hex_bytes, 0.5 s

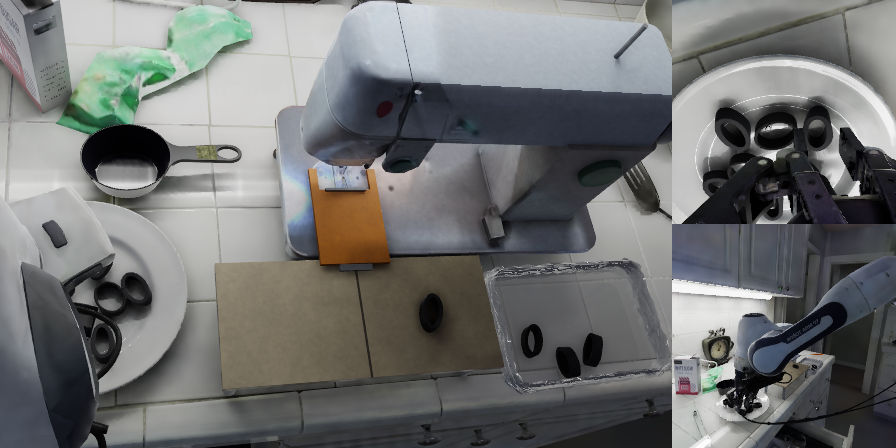R -127 666 200, 1 99 17, -99 -1 12, 31. Camera 709, 22 87 44, 97 -25 0

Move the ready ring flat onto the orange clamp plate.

7FE80B801800800800A66
